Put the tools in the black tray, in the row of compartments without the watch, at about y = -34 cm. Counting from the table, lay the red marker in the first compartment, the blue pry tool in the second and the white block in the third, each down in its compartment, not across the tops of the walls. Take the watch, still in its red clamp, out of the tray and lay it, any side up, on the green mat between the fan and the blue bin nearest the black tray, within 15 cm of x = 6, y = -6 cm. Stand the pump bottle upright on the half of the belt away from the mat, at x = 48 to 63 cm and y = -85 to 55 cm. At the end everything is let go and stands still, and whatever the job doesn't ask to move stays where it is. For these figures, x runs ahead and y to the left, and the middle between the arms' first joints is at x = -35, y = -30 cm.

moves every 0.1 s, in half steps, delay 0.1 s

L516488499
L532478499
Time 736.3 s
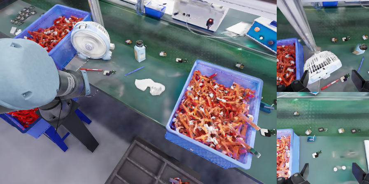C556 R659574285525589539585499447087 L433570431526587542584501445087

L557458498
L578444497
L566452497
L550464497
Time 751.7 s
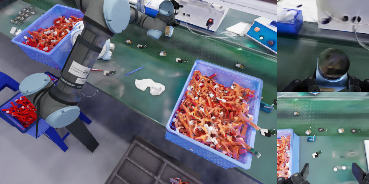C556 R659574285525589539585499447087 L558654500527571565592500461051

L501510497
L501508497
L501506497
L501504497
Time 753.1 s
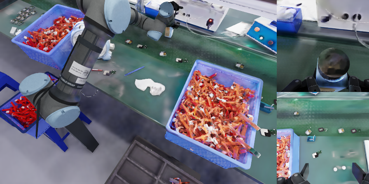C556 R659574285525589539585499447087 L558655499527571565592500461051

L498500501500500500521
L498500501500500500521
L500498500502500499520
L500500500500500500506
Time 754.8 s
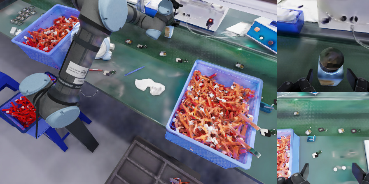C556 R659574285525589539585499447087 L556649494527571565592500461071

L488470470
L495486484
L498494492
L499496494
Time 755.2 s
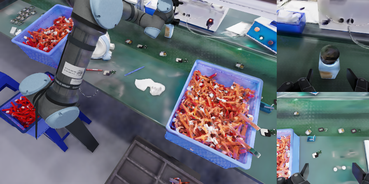C556 R659574285525589539585499447087 L554644490527571565592500461071

L500498496
hold
hold
hold
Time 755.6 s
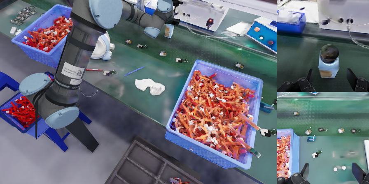C556 R659574285525589539585499447087 L554644489527571565592500461071

hold
L494504494498502501500
L476508468494508509500
L447518429487516520500
L410528381478528533500
L371540328468540543500
L334552280460550550500
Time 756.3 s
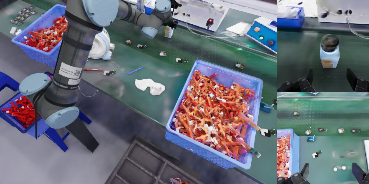C556 R659574285525589539585499447087 L547646479525578558588506454071

L361544316467540542500
L339552285462546542500
L381538341472532531500
L355548303466540533500
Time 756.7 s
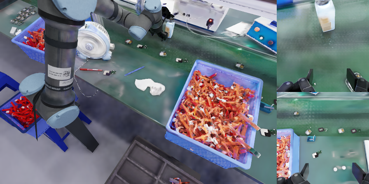C556 R659574285525589539585499447087 L531651458519588543578513439071

L332556270460544534500
L362548310467536527500
L346554289463540528500
L346554289464538525500
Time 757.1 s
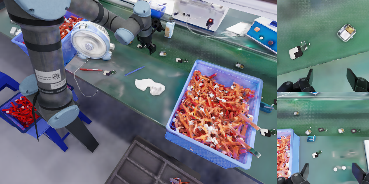C556 R659574285525589539585499447087 L513657433513595527565513425071

L379542335471530518500
L388540346472526515500
L415532381479520511500
L442522418484514508500
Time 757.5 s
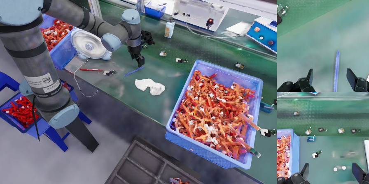C556 R659574285525589539585499447087 L496663410506599512552507415071

L464514449491508505500
L480508472495504503500
L490504487
L496502493
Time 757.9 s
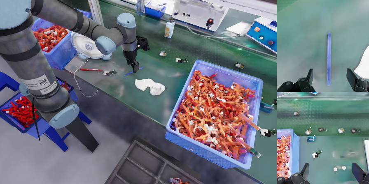C556 R659574285525589539585499447087 L492665404505600508549504413071

hold
hold
hold
hold
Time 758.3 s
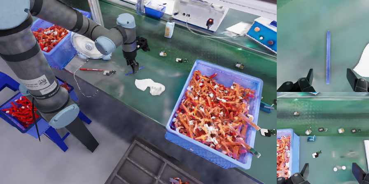C556 R659574285525589539585499447087 L492665403504600507549504413071

hold
L502504503500500500460
L503510505500500500460
L503514505500500500460
L504516507
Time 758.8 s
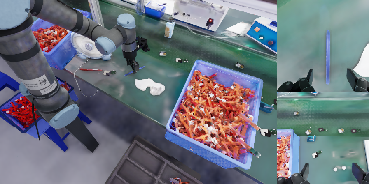C556 R659574285525589539585499447087 L492665403504600507549504413067

L504516507500500500463
L503514505500500500478
L502512503500500500493
L500512504500500500494
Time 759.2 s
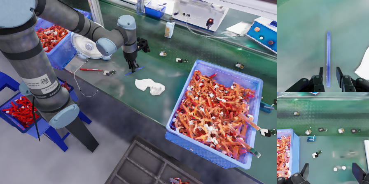C556 R659574285525589539585499447087 L492667404504600507549504413030

L500512504
L499512503
L499512503
L499510503
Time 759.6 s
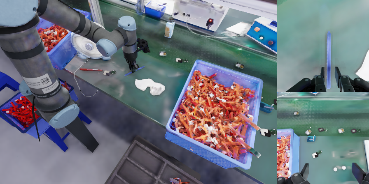C556 R659574285525589539585499447087 L492668404504600507549504413025

L499510503
L499510503
L501510502
L501510502
